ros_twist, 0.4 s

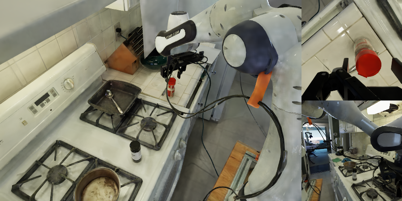R 544 -327 130, -1 0 -100, 46 89 0, 72. Camera 155 390 777, 42 -57 -71, -80 -60 0

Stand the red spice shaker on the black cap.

twist: {linear: {x: 0.000, y: 0.000, z: -0.051}, angular: {x: 0.00, y: 0.00, z: 0.00}}
gripper: {position: 0.072}
